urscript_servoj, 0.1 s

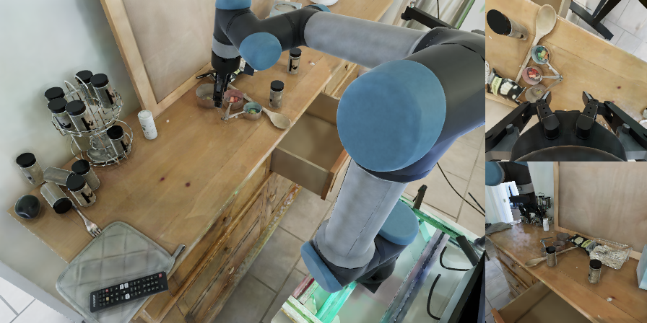R joints -198 -88 105 -115 -85 129, 545 -14 440, 16 5 -99, -54 84 -4, 68. Camera 3 480 1054, 42 -46 -78, -73 -68 0
servoj([-3.4593, -1.5340, 1.8341, -2.0039, -1.4755, 2.2590])
rq_move(52)

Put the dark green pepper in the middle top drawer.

servoj([-3.2055, -1.4716, 1.7721, -2.0664, -1.5182, 2.3699])
